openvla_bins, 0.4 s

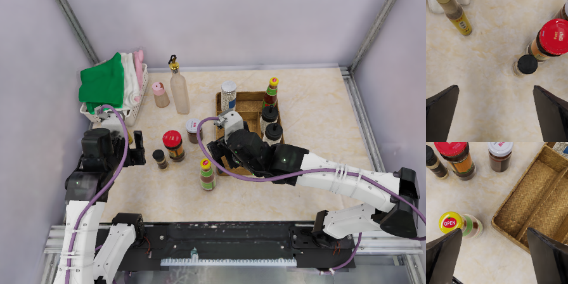R 37 23 814, -47 -32 82, 81 -52 26, 75. L -262 23 831, 2 -42 91, 100 -1 -3, 88. Camera 952, -4 -50 -87

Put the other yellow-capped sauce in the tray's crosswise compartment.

94 140 130 134 86 75 219 128 128 128 128 128 128 255
